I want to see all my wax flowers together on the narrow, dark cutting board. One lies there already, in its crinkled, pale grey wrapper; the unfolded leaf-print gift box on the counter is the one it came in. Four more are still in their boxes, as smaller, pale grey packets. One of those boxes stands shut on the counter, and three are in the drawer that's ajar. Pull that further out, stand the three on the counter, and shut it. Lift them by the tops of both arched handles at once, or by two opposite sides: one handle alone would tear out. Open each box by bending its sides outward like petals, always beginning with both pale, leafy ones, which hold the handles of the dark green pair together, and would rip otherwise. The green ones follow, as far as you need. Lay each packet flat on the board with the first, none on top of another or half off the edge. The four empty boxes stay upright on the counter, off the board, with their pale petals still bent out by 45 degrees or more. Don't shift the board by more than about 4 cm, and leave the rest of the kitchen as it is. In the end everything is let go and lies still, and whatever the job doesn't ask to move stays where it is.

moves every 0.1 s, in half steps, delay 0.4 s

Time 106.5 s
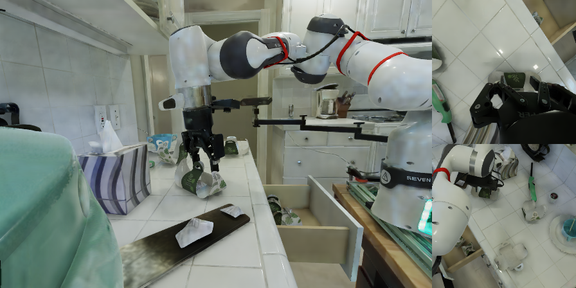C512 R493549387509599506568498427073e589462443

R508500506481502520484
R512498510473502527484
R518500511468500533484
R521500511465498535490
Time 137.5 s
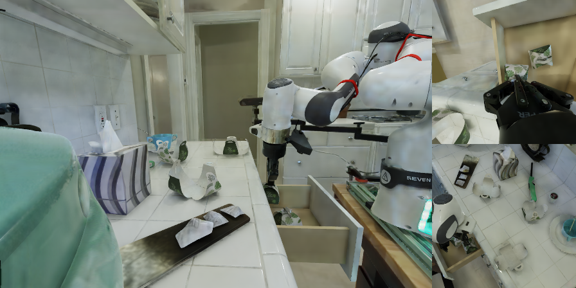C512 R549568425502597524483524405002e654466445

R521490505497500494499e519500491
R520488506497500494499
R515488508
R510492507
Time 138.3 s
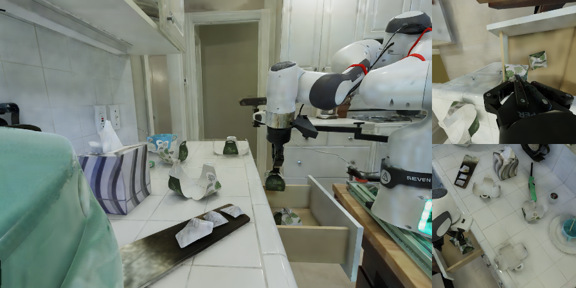C512 R552564426505597524484525404002e659463441

hold
hold
hold
hold
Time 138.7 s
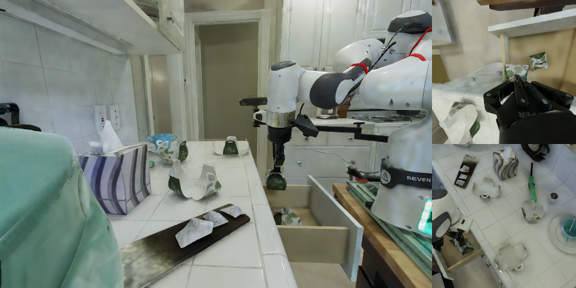C512 R553563426505597524484524404002e660463440

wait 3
R490458501500492500499
R482416501500486500499
R474380502500480500499
R473364506499478501499
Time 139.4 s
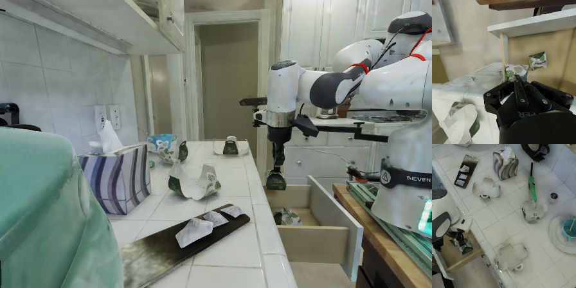C512 R553563425505597524484524404002e660463440

R456370508499476501499
R437380509497472500499
R419418510497470500499
R402450506499470499499
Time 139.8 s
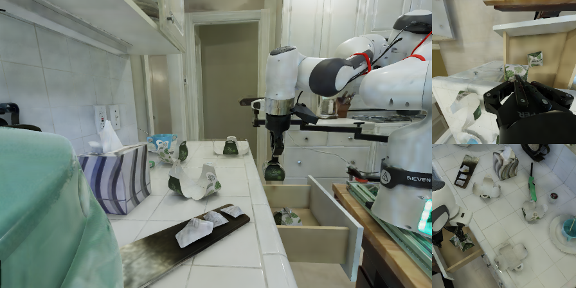C512 R549549424503597524492524403002e661462440

R399474503499472496499
R398494505499474496499
R396508512500476494499
R396514517503478494499
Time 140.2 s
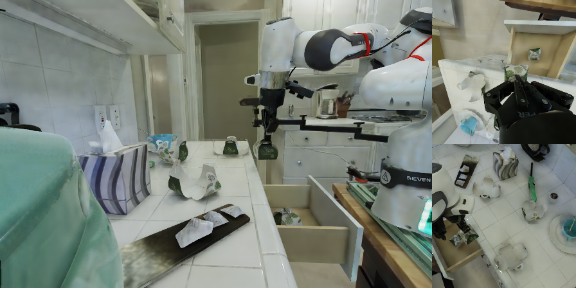C512 R538533425496597523508523403002e656461442

R397522521503480497499
R407526523506482500499
R420528525506486500499
R435526524507488502499
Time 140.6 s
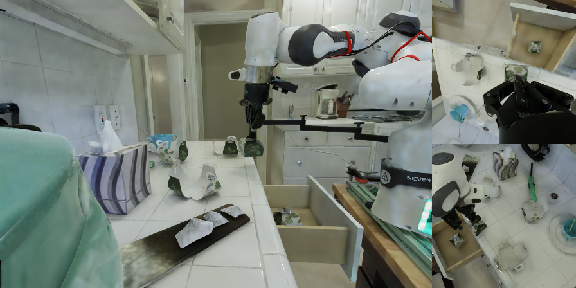C512 R527533423496598520519520404002e645461446

R452528522507492502499
R465528521507496502499
R475530520507498502499
R478528520507498502499
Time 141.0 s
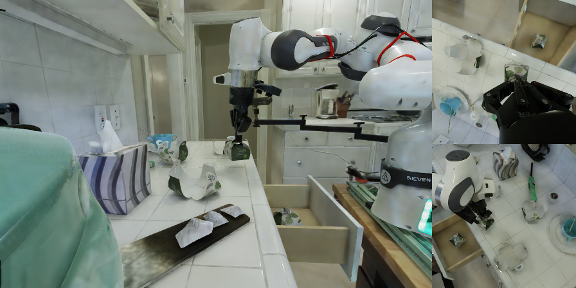C512 R517536423495598519527519406002e635461449

R479528519507498502499
R481528518507498502499
R480528516507498502499
R481522515507498502499
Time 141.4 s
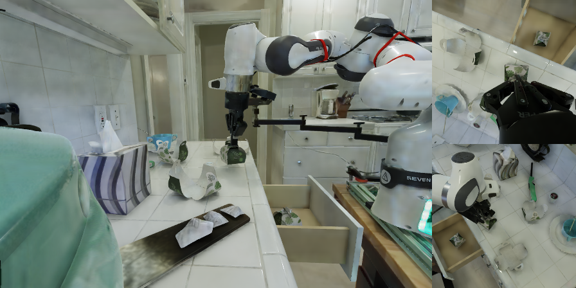C512 R515539424495598519528519406002e632461449

R482516516507500502499
R482512516507500502499
R482510516507500505499
R482510516507500505499
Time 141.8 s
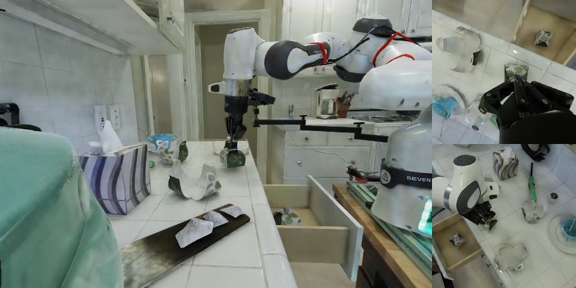C512 R515542424495598518529519406002e631462450

R482510516507500502499
R488510514507500502499
R490504510
R494500505
hold
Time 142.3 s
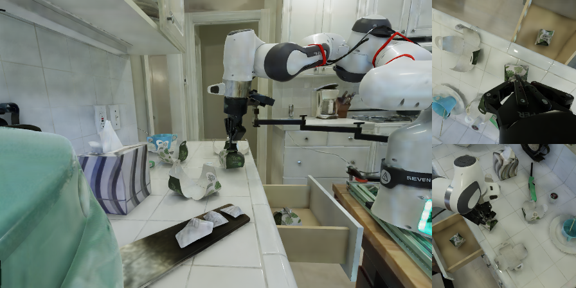C512 R514542425494598519529520406002e630461449

hold
hold
hold
hold
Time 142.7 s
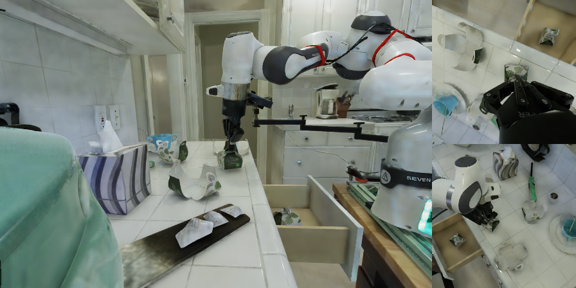C512 R512543426494597522529523407002e629459449

hold
hold
hold
hold
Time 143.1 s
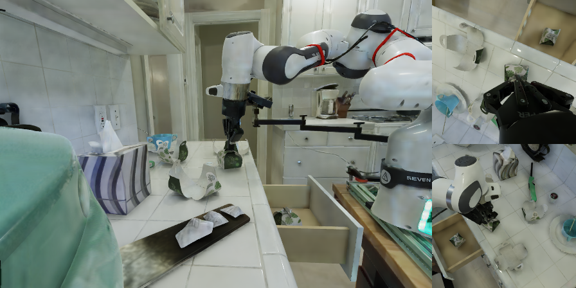C512 R512543426494597523529523407002e629458448

hold
R500502497497500500535
R500502497497500500535
R500502497497500500531
R500502497497500500522
R501500499499500499512
hold
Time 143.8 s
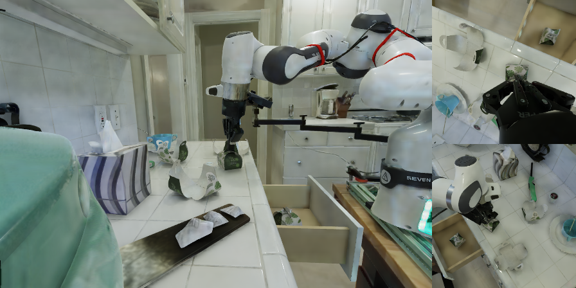C512 R512543426494597522529523407020e629459448

hold
hold
hold
hold
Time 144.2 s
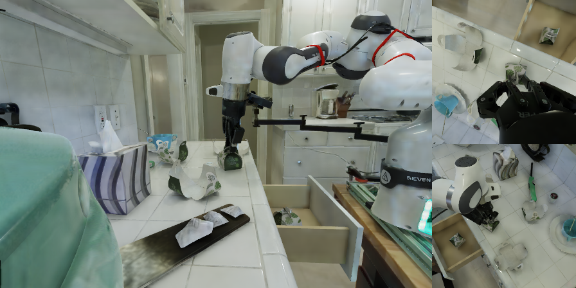C512 R512543426494597521529522407037e629459449

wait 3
R503470494500500500518
R505442487500500500518
R495446488495500488523
R486464494491500476513
R477486502487500468513
R470498506489500467507
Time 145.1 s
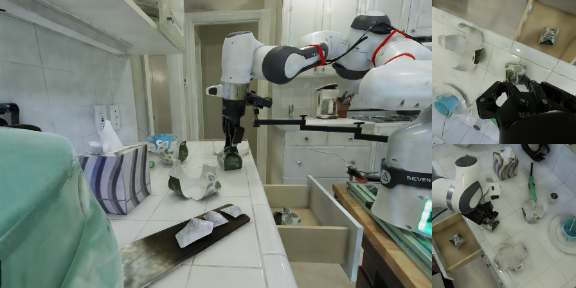C512 R512540425494598521528521406053e627459449

R471502510491502470505
R481500512497500479500
R487498515496500481508
R491498517495500480508
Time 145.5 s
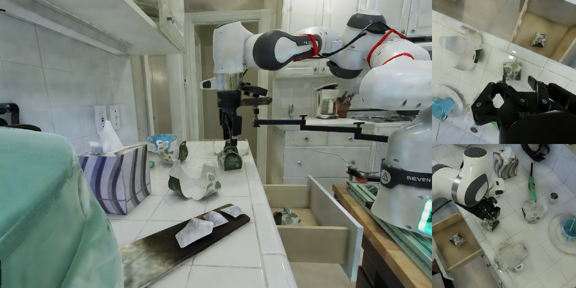C512 R511537423506599514529512405071e621459449

R491500517495500477506
R488500517495500477500
R491498514499500484500
R495496513502498490500
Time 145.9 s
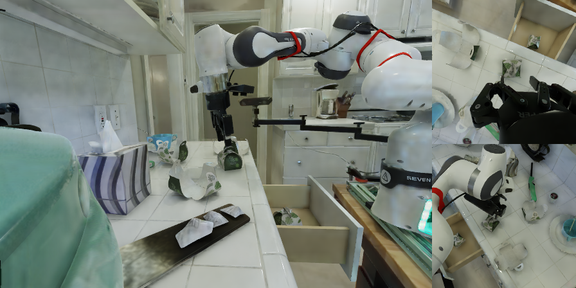C512 R507538423516598509529504405078e611459448

R502494514503498494500
R508494514
R511496515
R511498515
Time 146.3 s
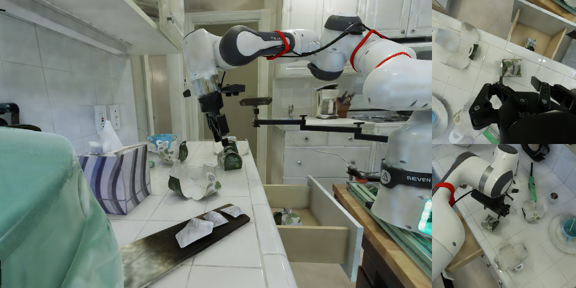C512 R505539423523597506529499404078e605460447

R509498513
R507498510
R505498506
hold
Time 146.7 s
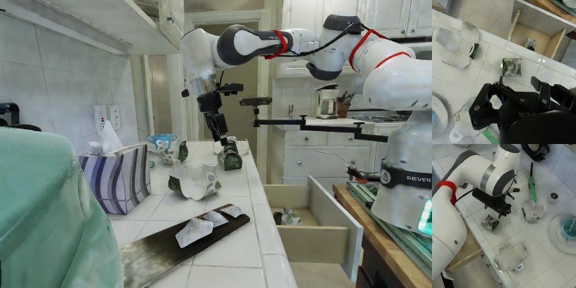C512 R505539424524597506529499404078e604459447

hold
hold
hold
R500504497
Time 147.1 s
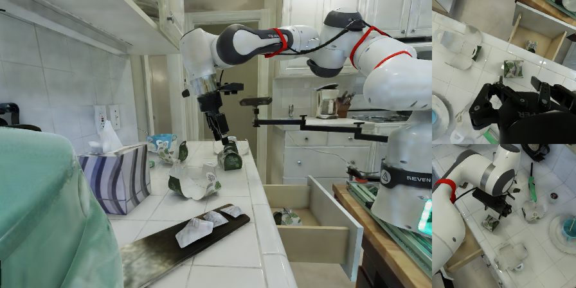C512 R506538425526596509530501405078e604457446

R499502496
R499502496
R499502496
R499502496
